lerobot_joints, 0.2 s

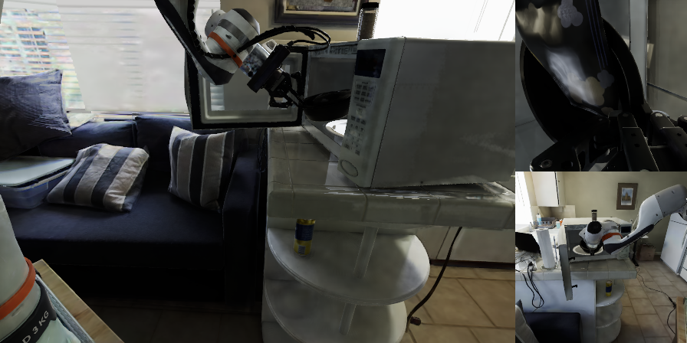R joints 0 23 9 -98 -67 129 10, 756 -31 719, 48 -61 -63, -39 49 -78, 11. Camera 22 -376 863, 75 51 -43, 58 -82 3
{"j1.pos": -0.4, "j2.pos": 22.9, "j3.pos": 9.2, "j4.pos": -97.8, "j5.pos": -66.7, "j6.pos": 129.3, "j7.pos": 9.6, "grip.pos": 13}

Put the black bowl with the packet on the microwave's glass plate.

{"j1.pos": -2.5, "j2.pos": 30.3, "j3.pos": 8.8, "j4.pos": -87.4, "j5.pos": -65.2, "j6.pos": 131.2, "j7.pos": 3.3, "grip.pos": 0}
